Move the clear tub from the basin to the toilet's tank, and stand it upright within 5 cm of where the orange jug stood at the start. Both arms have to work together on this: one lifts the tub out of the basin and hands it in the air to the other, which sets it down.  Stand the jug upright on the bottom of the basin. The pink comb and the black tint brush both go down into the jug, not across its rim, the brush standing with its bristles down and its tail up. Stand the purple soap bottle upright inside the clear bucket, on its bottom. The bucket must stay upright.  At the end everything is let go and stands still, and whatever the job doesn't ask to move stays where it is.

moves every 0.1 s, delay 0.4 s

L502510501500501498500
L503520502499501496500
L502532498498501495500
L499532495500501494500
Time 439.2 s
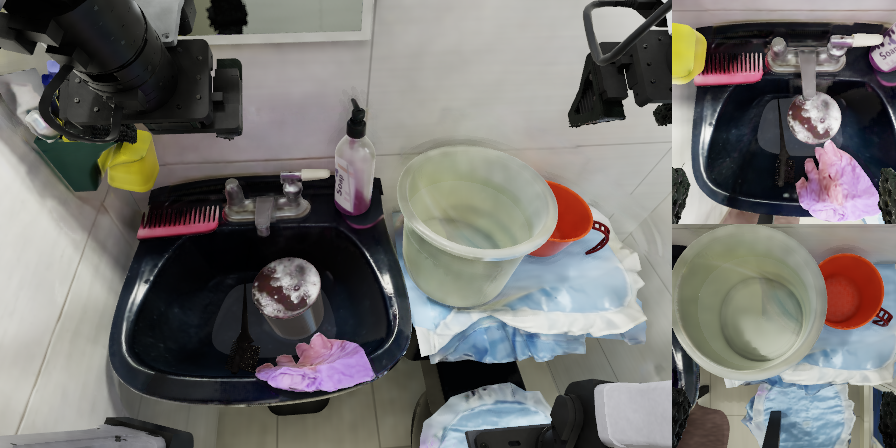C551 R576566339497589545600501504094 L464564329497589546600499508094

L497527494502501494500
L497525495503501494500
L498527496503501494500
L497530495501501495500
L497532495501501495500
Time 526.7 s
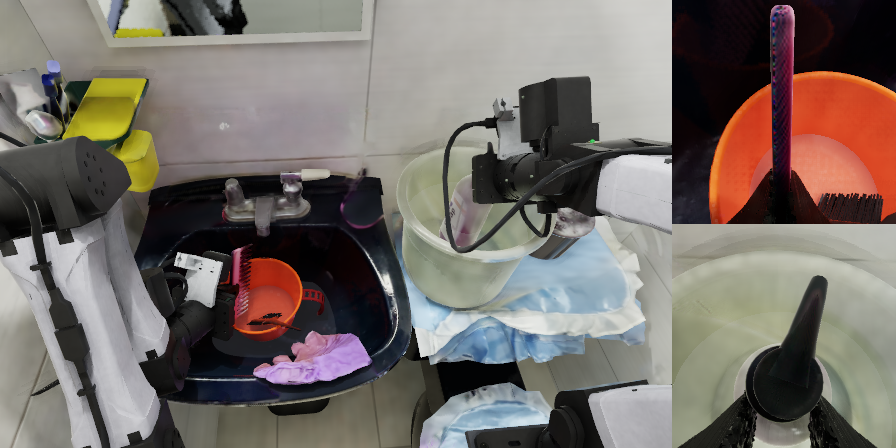C551 R559614361496573568600500506028 L459655336534554577594488467006

R497517501502499501490 L502499499
R497512500 L503501496
R497509499 L504502494499500501500
R498505499502499501514 L505501487496501500500
R498505499502499502507 L506499481494502499500
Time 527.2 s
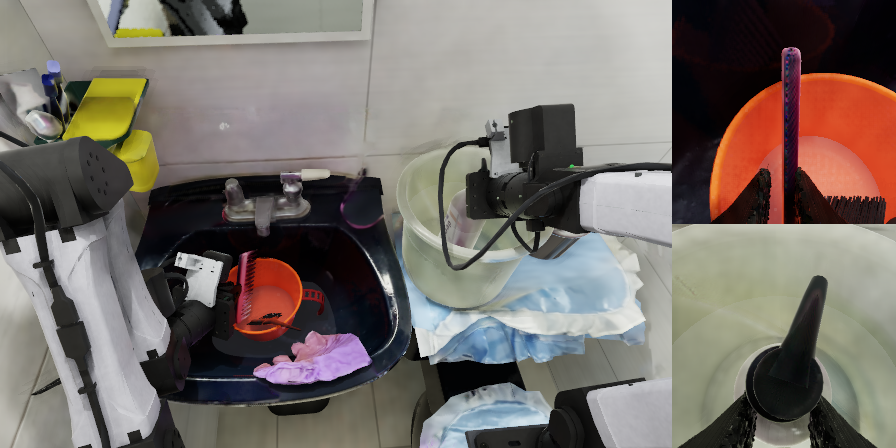C551 R560621361496573568600499506028 L459654337534554577594489467017

R498505500502499502523 L505499468487501498500
R498507498500499501515 L504498457482501497500
R498511494498499501518 L500490451477497499509
R498513492497499501509 L499487448473495501509
R499513492496499501505 L503496452475495501505
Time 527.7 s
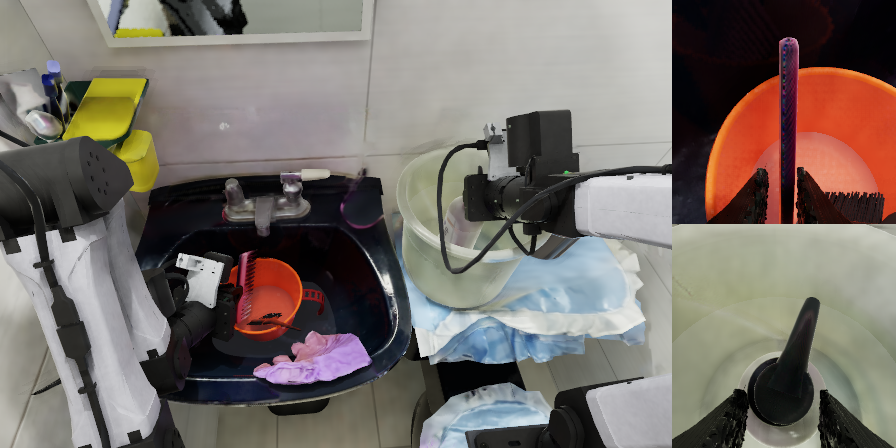C551 R559621363496571570600500506047 L459653334535557575593487467017

R499512487495499501500 L500503456473493503508
R500510482493499500500 L498505459471491505508
R500508477492499500500 L493488470476489508500
R501508477492499500500 L493489478482490508500
R501495469492500500500 L493485483484490507506
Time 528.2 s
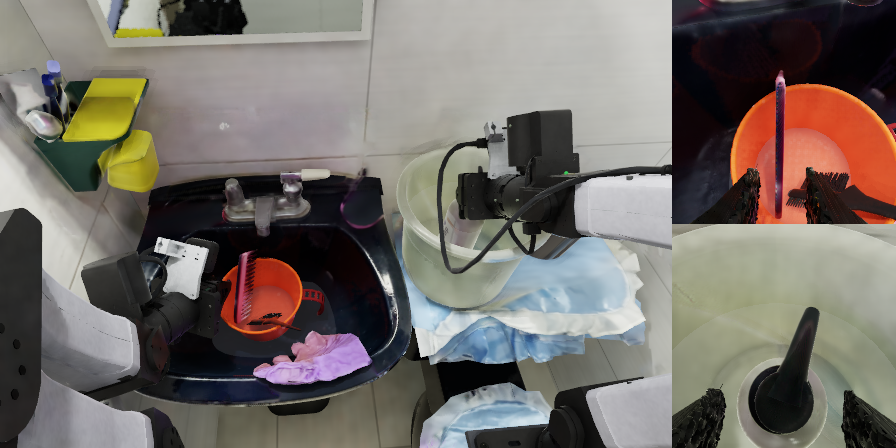C551 R559621363496571570600500506060 L457641328530564571595487472028

R502486462491500500500 L493480487486490508506
R502475460492500500500 L495474495493493508505
R502469463493500500500 L495475500498494507500
R501471468493500500500 L496489496497495504500
R501475473494500500500 L496498495496496503500
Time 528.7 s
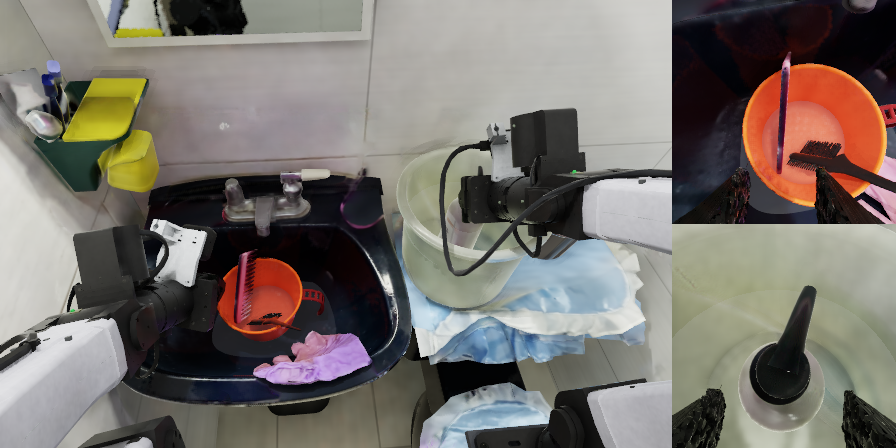C551 R560616356496574568600500506060 L456628326518575564598493480038

R501481476494500500500 L496498497499497503500
R501485479494500500500 L497498499500497503500
R500487482495501500500 L498498499501498502500
R500490485496501500500 L498497500501498502500
R500492488498501500500 L497497500501498502500
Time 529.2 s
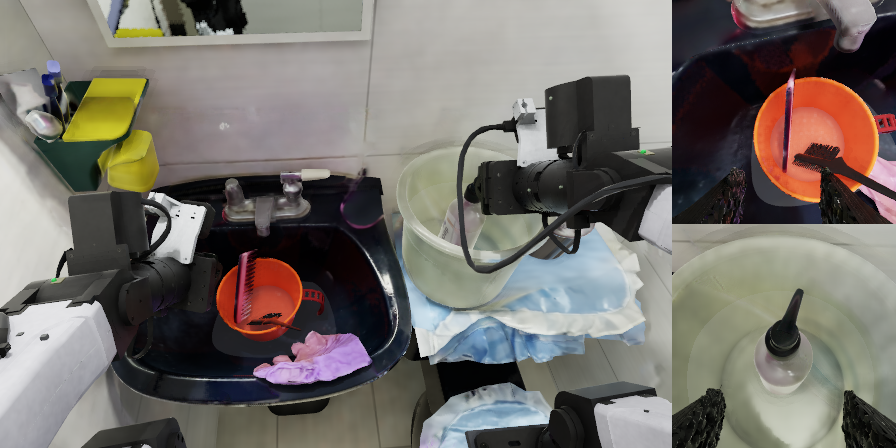C551 R560603350496573568600500506060 L456622327515576563598496481039

R501493490 L497497500501498502500
R500492492499500500500 L497497500501498502500
R500490494500500501500 L497497500501498502500
R500489495501500501500 L498498500501498502500
R499490495 L498498500
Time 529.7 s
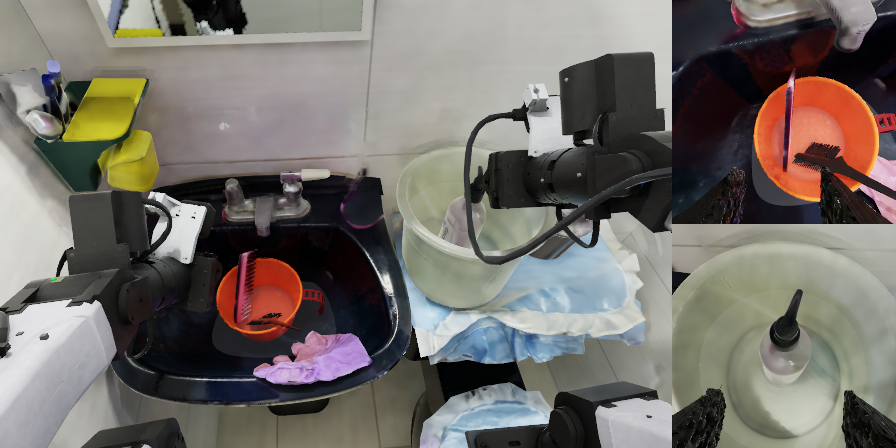C551 R560598348496574567600500507060 L456622327515576563598496481039

R499493494
R500496494
R500498493
R500499493
R500498493
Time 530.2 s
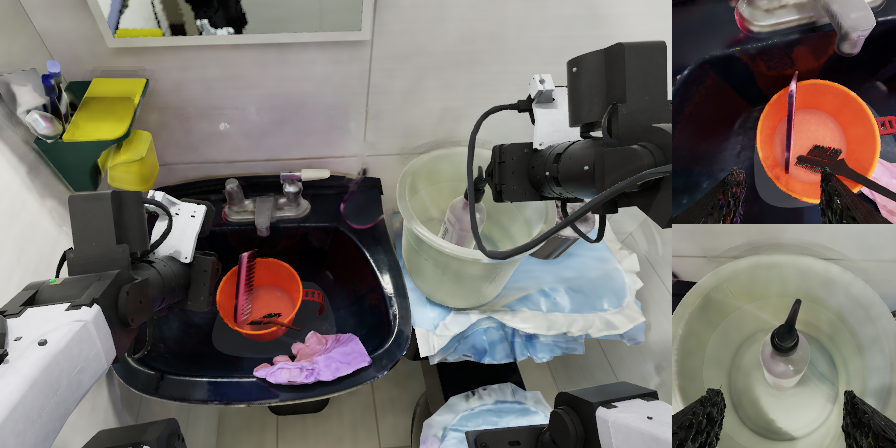C551 R560594348495572569600500507060 L455622327514576564598498482039

R500498493
R500498495
R499499497
R499501498
R499502499
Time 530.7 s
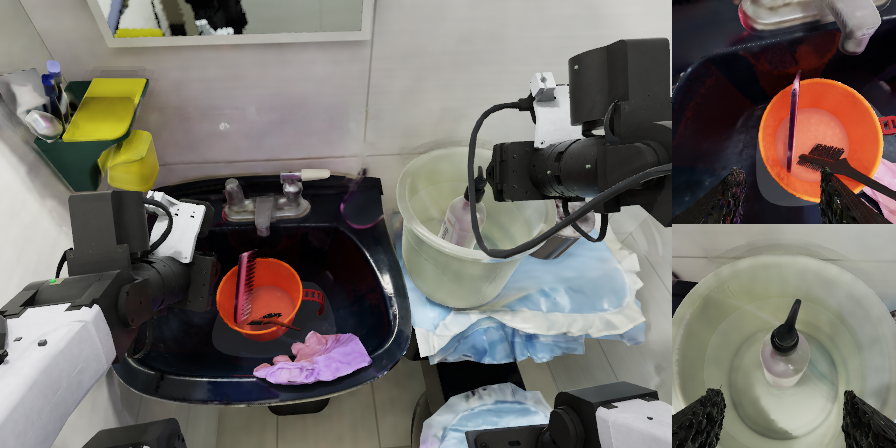C551 R560594347495573569600500507060 L455622327513576564598498483039

hold
hold
hold
hold
hold
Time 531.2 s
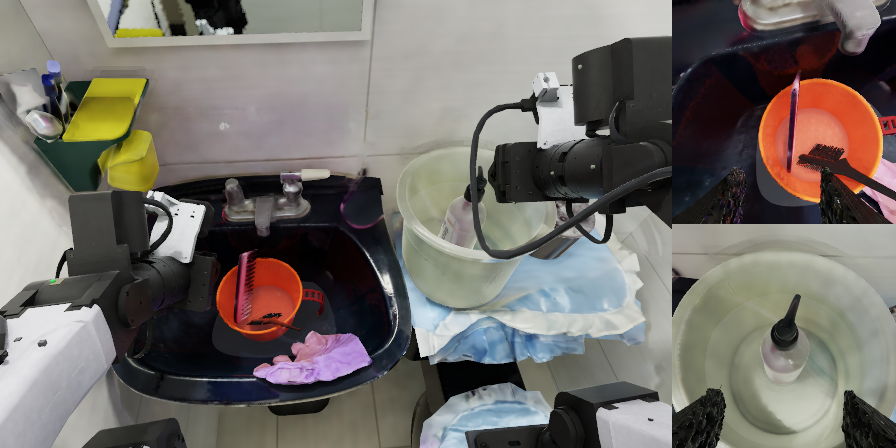C551 R560594346495573568600500506060 L455622327513576564598498483039

hold
hold
hold
hold
hold
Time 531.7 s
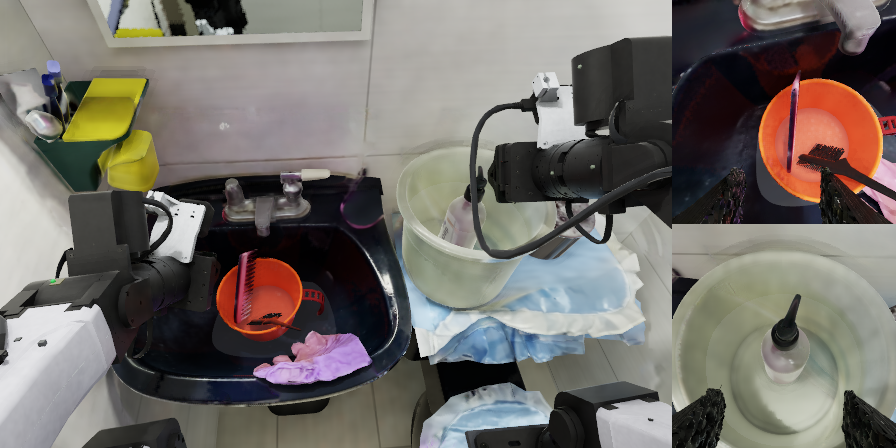C551 R560594346495573568600501506060 L455622327513576564598498483039

hold
hold
hold
hold
hold
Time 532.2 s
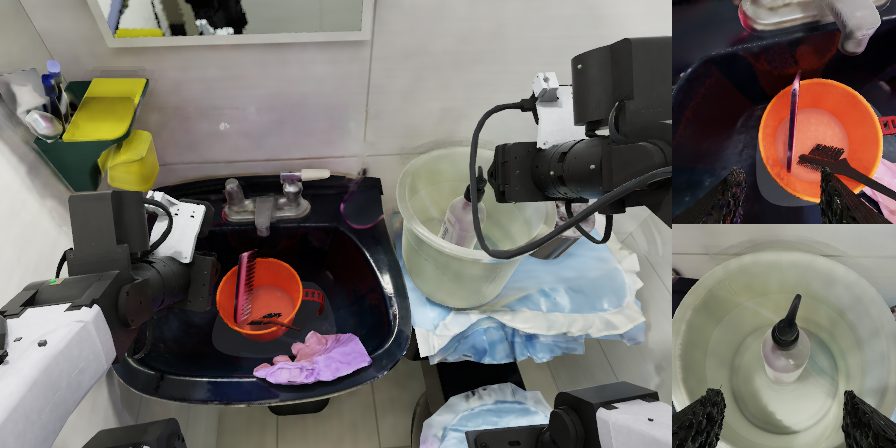C551 R560594346495573568600501506060 L455622327513576564598498483039

done
